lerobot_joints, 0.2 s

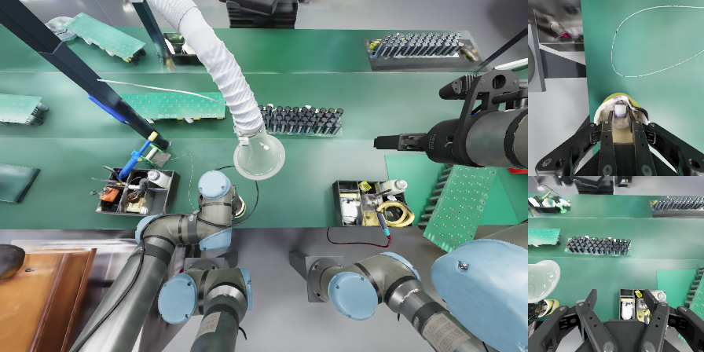R joints -72 -54 -111 -78 83 15, 374 -310 431, 50 1 -87, 1 -100 0, 88. L joints -87 -72 -145 -54 89 -87, 285 129 67, 0 0 -100, 100 0 0, 31. Camera 163 10 789, 33 -1 -94, -1 -100 1
{"right_j1.pos": -72.5, "right_j2.pos": -53.8, "right_j3.pos": -110.5, "right_j4.pos": -77.9, "right_j5.pos": 83.0, "right_j6.pos": 14.7, "right_grip.pos": 100, "left_j1.pos": -86.7, "left_j2.pos": -72.1, "left_j3.pos": -145.3, "left_j4.pos": -53.7, "left_j5.pos": 88.8, "left_j6.pos": -86.8, "left_grip.pos": 35}

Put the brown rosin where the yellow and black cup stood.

{"right_j1.pos": -72.5, "right_j2.pos": -53.8, "right_j3.pos": -110.5, "right_j4.pos": -77.9, "right_j5.pos": 83.0, "right_j6.pos": 14.7, "right_grip.pos": 100, "left_j1.pos": -86.8, "left_j2.pos": -72.0, "left_j3.pos": -145.3, "left_j4.pos": -53.9, "left_j5.pos": 88.8, "left_j6.pos": -86.8, "left_grip.pos": 35}
